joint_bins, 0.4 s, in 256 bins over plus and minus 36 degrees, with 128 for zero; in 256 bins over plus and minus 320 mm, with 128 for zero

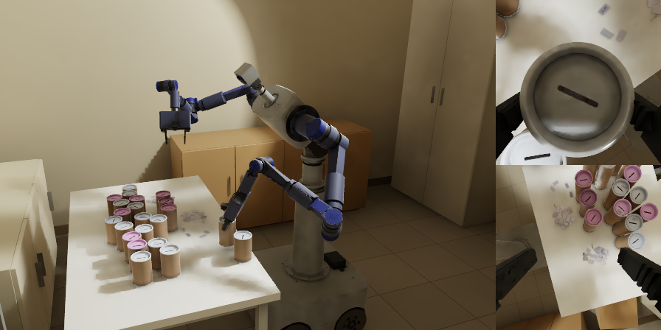R joints 22 65 53 -96 77 108 -19, 636 -175 323, 11 40 -91, 97 -25 1, 82. L joints 9 47 -47 -124 -50 89 -22, 540 364 122, 34 -24 -91, -57 -82 0, 71. Base. Camera 995 1876 949, -32 -88 -34, -94 34 0

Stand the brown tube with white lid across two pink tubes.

128 128 128 128 128 128 128 255 72 156 129 131 99 172 107 179 128 128 128
